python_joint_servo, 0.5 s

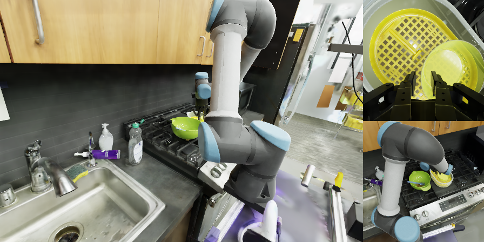R joints -229 -60 112 -152 -101 -11, 455 -393 302, -4 -26 -97, -63 -75 22, 24. Camera -53 525 708, 54 -74 -40, -77 -63 12
arm.servo_j([-3.997, -1.053, 1.953, -2.644, -1.766, -0.189])
arm.gripper.move(0.024)

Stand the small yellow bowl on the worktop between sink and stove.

arm.servo_j([-3.996, -1.022, 1.951, -2.674, -1.770, -0.191])
